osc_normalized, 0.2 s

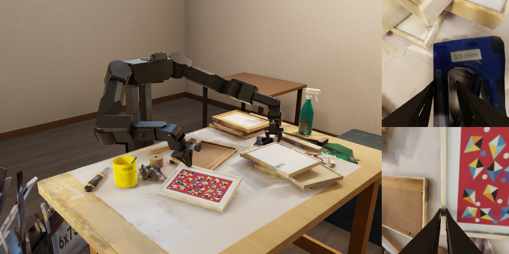R 522 -168 67, 18 36 -92, 34 -90 -29, 9. L 570 404 17, 32 -41 -86, -86 -51 -7, 43. Camera 1662 -1186 806, -70 63 -34, 67 74 0

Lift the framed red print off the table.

[0.000, 0.000, 0.000, 0.000, 0.000, 0.000, 1.00, 0.000, -0.005, 0.000, 0.000, 0.000, 0.000, 1.00]
